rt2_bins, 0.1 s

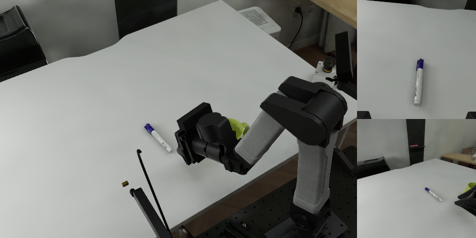R 380 91 78, 88 13 -45, 16 -99 4, 36. Camera -238 510 994, 58 -37 -73, -54 -84 0

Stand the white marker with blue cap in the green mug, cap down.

0 128 129 126 129 127 126 131
